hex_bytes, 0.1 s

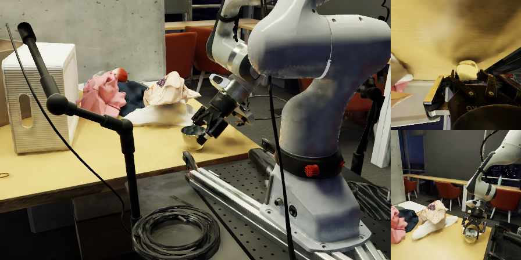R -4 481 1114, -65 69 -31, 43 0 -90, 76. Camera 515, 0 38 93, 100 0 0

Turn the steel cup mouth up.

8008008008077FA7FD000
